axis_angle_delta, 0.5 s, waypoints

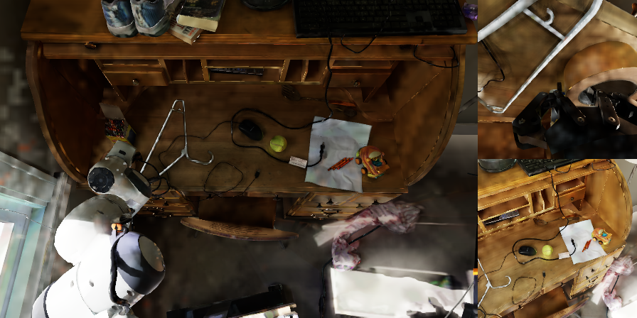R 718 227 196, 53 5 -85, -10 99 -1, 50. Camera 255 -106 1222, 34 -7 -94, -20 -98 0

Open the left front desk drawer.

position: -2.1 0.5 5.2; rotation: 0.39 0.57 -0.72 0.7; gripper: 5.0
